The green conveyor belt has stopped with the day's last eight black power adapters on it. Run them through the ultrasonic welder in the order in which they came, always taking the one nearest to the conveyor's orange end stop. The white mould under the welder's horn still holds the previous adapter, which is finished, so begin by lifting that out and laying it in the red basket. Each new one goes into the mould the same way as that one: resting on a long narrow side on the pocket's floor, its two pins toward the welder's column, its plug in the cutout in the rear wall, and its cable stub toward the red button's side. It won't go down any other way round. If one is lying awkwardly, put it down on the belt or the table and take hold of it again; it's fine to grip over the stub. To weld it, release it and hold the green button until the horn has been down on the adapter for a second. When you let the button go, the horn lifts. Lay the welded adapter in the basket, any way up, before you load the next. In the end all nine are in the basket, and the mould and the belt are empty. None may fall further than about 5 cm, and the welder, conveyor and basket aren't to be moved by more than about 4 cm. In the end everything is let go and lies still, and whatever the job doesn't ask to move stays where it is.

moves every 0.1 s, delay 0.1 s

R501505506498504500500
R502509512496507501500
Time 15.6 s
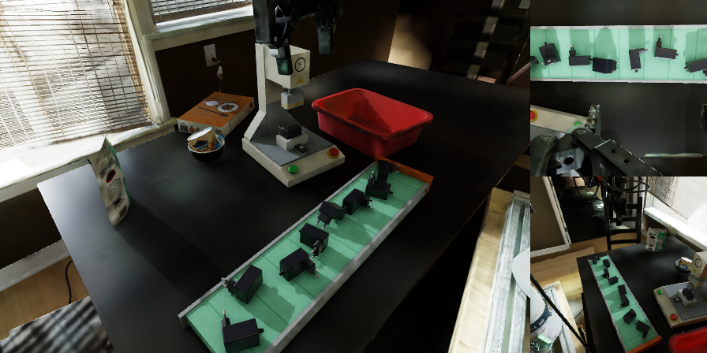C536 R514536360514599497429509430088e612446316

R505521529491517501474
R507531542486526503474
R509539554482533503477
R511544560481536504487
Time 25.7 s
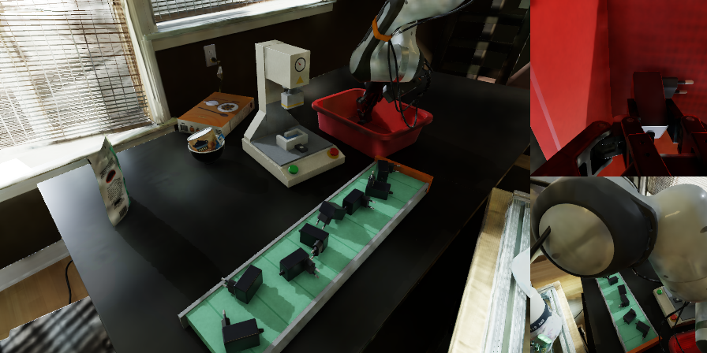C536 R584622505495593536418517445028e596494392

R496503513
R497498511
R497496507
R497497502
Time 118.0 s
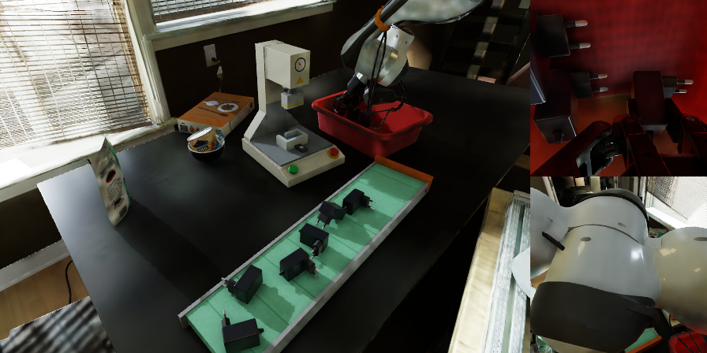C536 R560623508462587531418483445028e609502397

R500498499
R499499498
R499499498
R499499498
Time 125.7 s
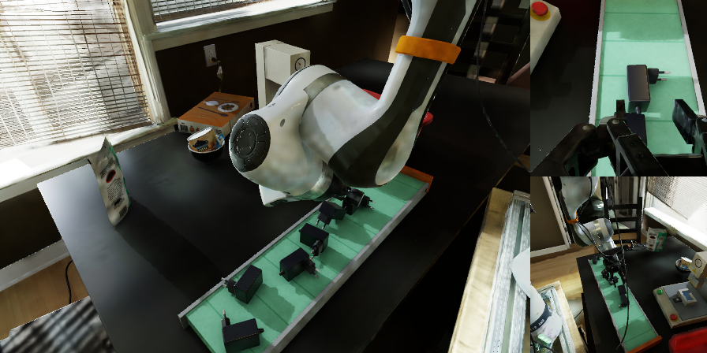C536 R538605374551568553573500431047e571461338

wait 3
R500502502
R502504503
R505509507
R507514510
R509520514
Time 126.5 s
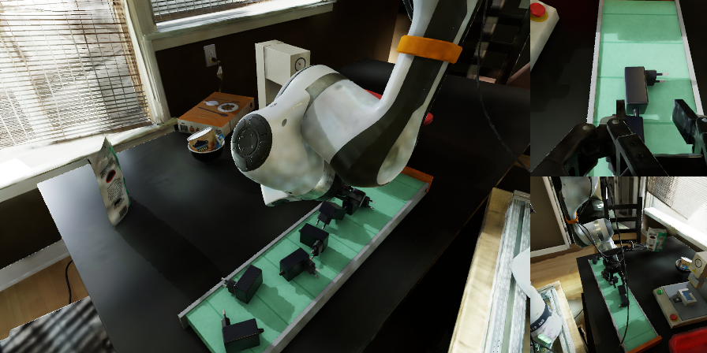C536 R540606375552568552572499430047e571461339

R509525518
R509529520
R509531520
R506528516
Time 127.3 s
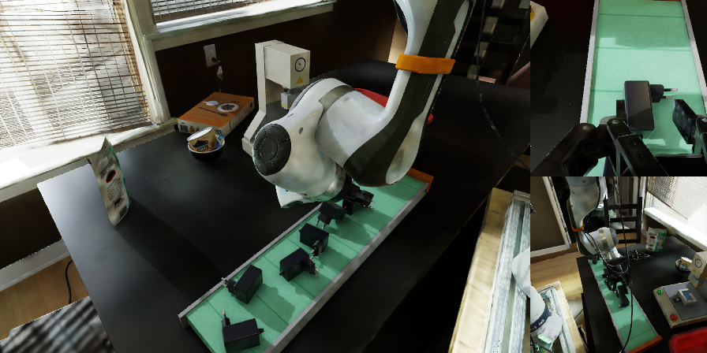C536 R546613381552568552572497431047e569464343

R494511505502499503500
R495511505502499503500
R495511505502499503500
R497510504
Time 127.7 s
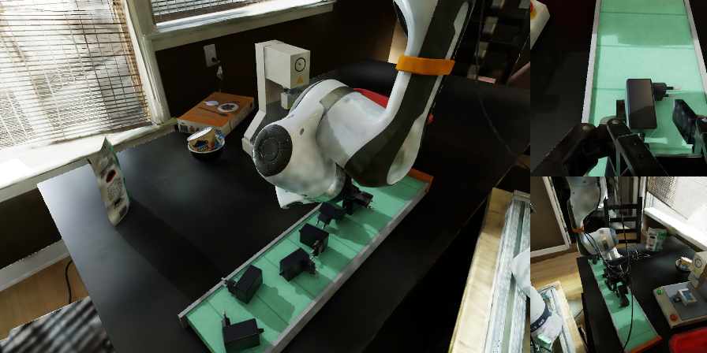C536 R545615382551568553573499431047e568464343

R498508503
R498505502
R498503502
R498501502
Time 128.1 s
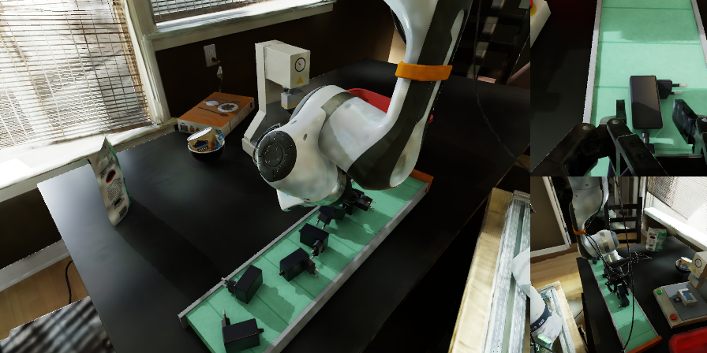C536 R545617382550569553573500431047e567465344

R499500502
hold
hold
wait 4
R499499500500499499460
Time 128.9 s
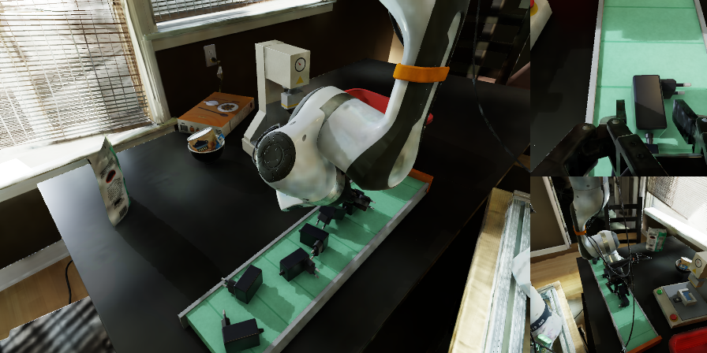C536 R545617383550569553573500431046e567466345

R500499500500499499460
R500499500500500499460
R500499499500500499465
R500499499500500499473
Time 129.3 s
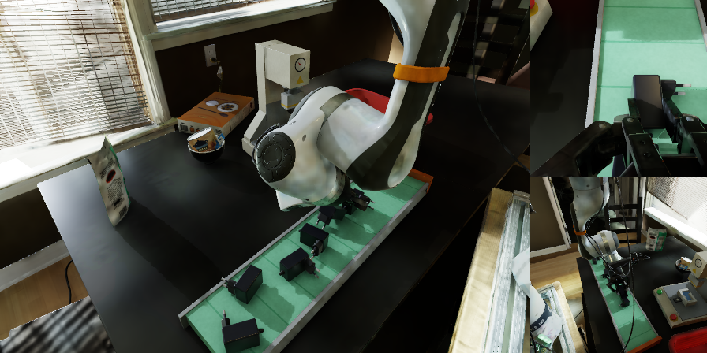C536 R545617383550569553573500431027e567466345

R500499499500500499473
R500499500500500499473
hold
hold
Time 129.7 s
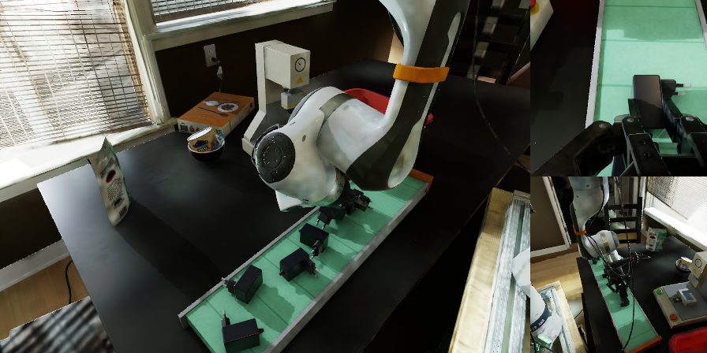C536 R544617383550568553573500432027e567466344

hold
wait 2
R502495501
R503492501
R506481504500501500490
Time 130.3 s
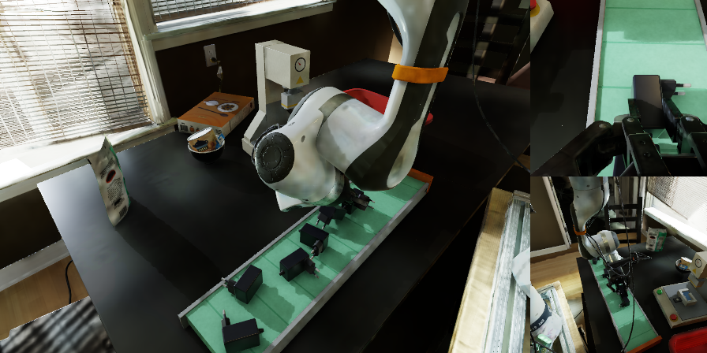C536 R545616383550568554573500432027e567465344

R509471507500502501490
R512466511500511504490
R516464513501519507490
R519468515501529510490
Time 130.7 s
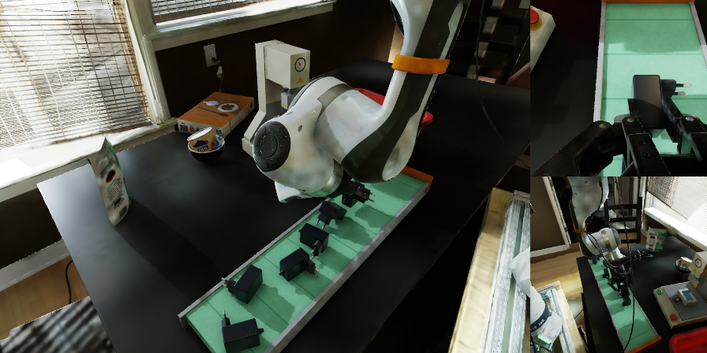C536 R546611386553568550567502426027e570463344

R520473516502536512490
R517477517503541513490
R514480518504544513490
R511482518505545513490
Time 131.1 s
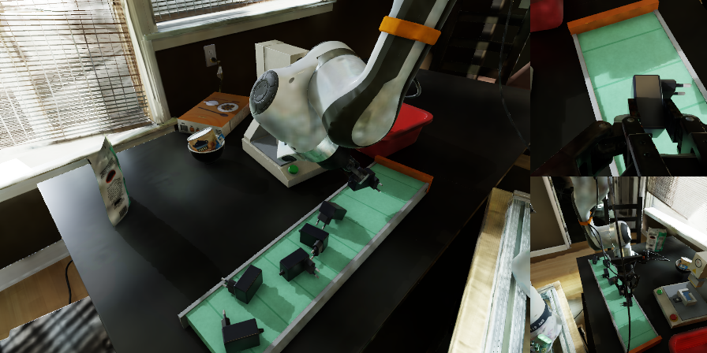C536 R551604391561574529535509407027e577460345

R509483517505546512490
R507483517505547511490
R506482517505547510490
R504481518505547508490
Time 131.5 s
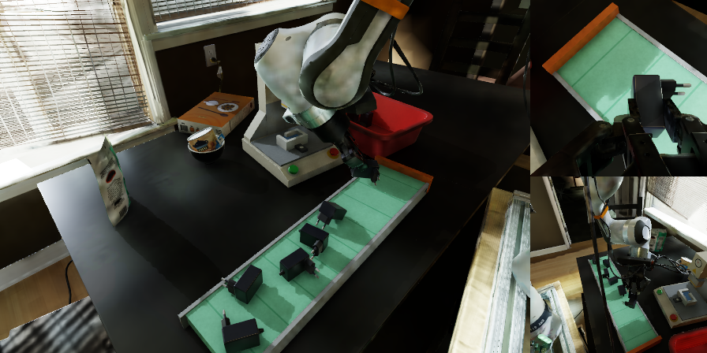C536 R553600398559581500482513402027e581459349

R503481519505547507490
R502482519504547507490
R501484520503548506490
R501485521502548506490
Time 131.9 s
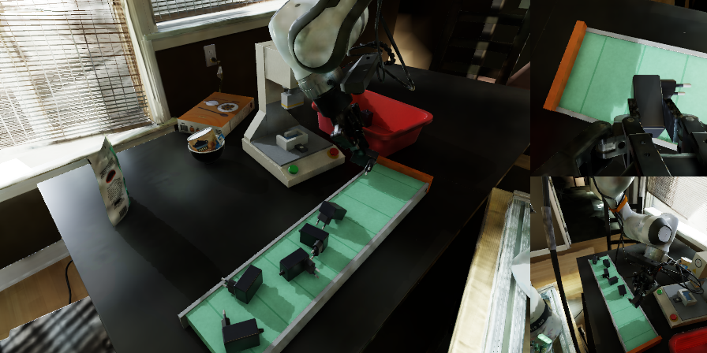C536 R553595404547585477440512421027e585459353

R500486523501548505490
R499488524500548504490
R498490525499548503490
R498493527497548503490
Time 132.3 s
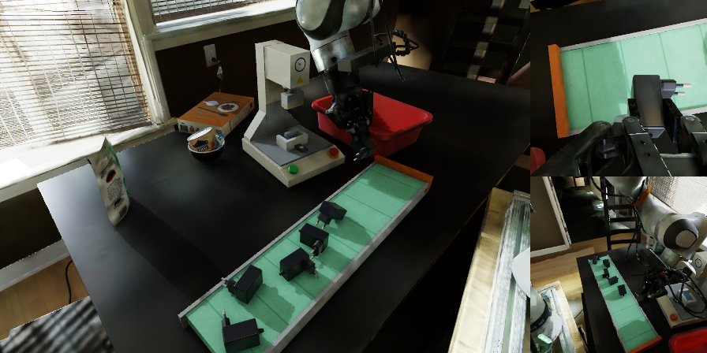C536 R553591410529587461413508452027e588460357

R498495529496548503490
R499498532495548503490
R500499535494548503490
R499502538492548503490
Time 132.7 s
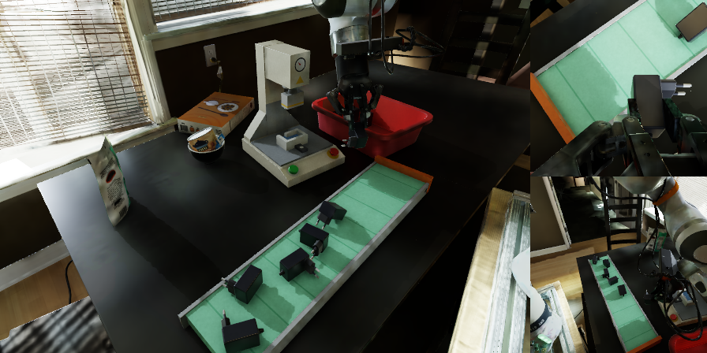C536 R552589420499586449400500502027e592462363

R498504541491548504490
R493508546490548504490
R488511550489547505490
R477515556488545505490
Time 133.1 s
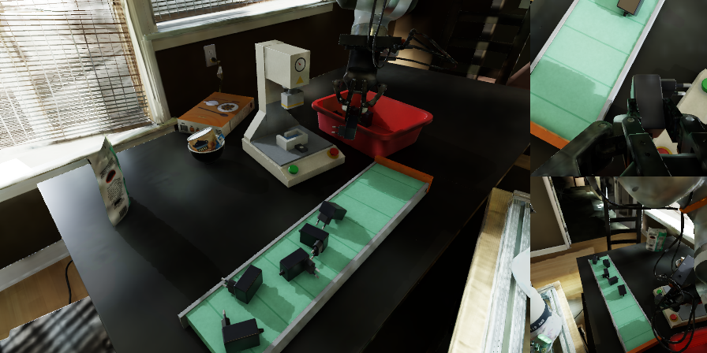C536 R551590431473582449409496542027e594467370

R468519561487543506490
R457522564487539506490
R449525566488535505490
R448525559490528504490
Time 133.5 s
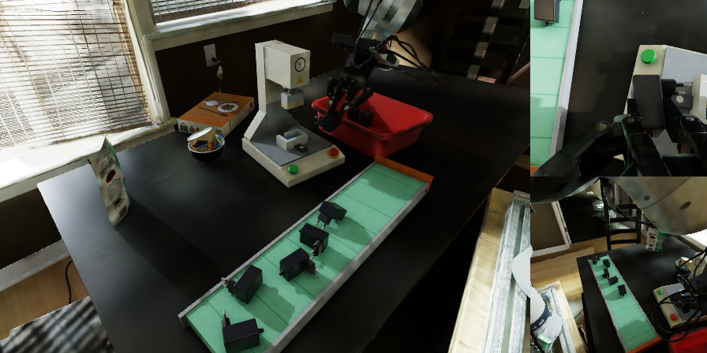C536 R537595449446573457435496576027e593477380

R450525553492522503490
R461521541493516502490
R472518533495512501490
R484515524496509500490
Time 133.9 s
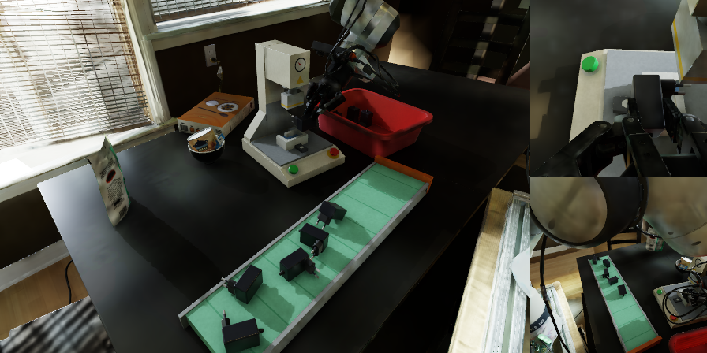C536 R525600457440569460443498582027e591487386

R491512519497507500490
R496509515497506500490
R498506512497506499490
R500504510497506499490
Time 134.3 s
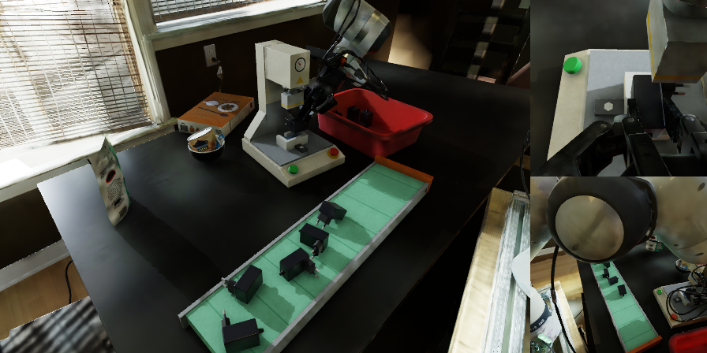C536 R522603460439569461444498583027e590491389

R501503508497506499490
R503502507497505499490
R503502507497505499490
R503502507497505499490
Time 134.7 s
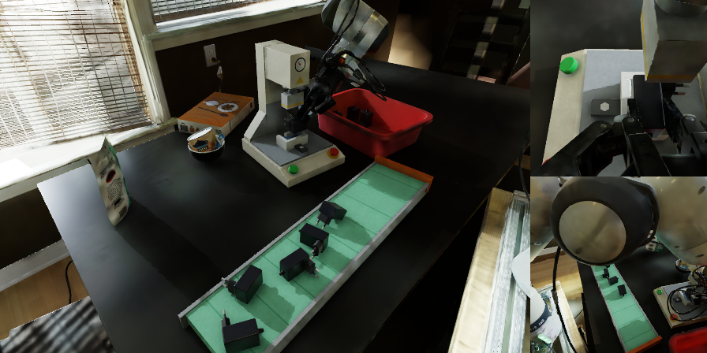C536 R521603461439569461444498583027e590492389

R504503506497505499490
R504503505498505500490
R503502504499503500490
R502501503
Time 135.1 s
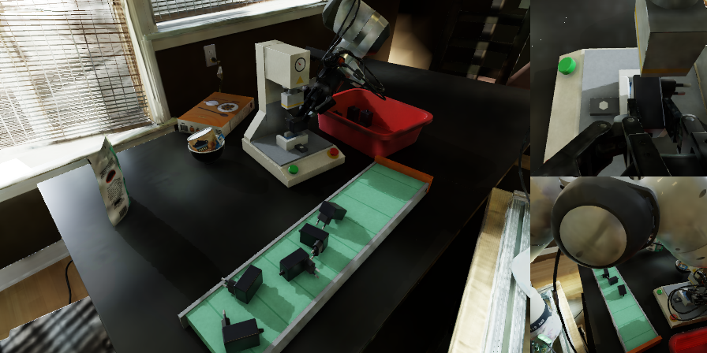C536 R522603462438568462447500585027e590493390

hold
hold
hold
hold
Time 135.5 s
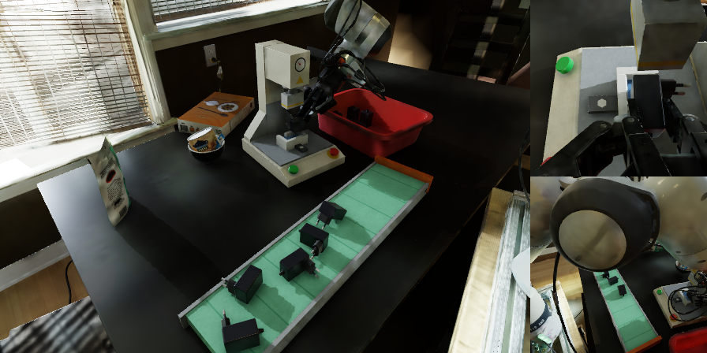C536 R522603462437568462448500586027e591493390

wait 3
R499500498
R497501497
R492502493500498500490
R487503490500497500490
R486504489500497499490
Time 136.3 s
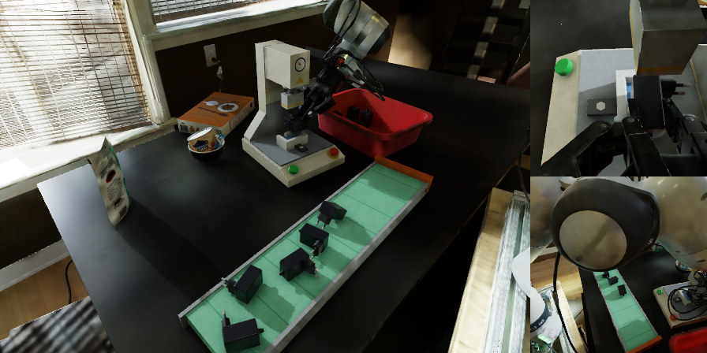C536 R520603461437568462448500585027e590493390

R487505490500497499490
R492505493
R497504496
R500503498
